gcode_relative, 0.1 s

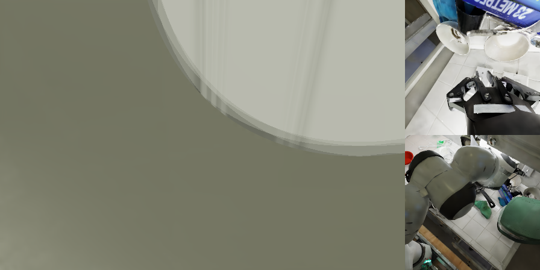R 790 -181 160, 60 -50 -62, 32 86 -38, 26. Camera -1058 1280 964, 31 -78 -54, -93 -37 0

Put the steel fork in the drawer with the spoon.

G91 G1 X-3.8 Y0.9 Z-4.3 A2.1 B-1.7 C-3.2 S26.0
